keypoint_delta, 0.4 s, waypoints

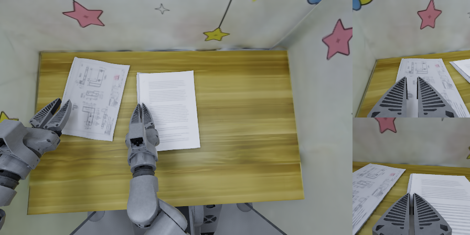R -99 599 124, -13 54 83, 99 1 16, 8. L -345 548 124, 11 54 83, 99 0 -14, 25. Base. Camera 637, 5 99 15, 100 -5 0

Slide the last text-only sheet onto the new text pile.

R489506497507499502492499500 L500500500504500499495500501 B500500500
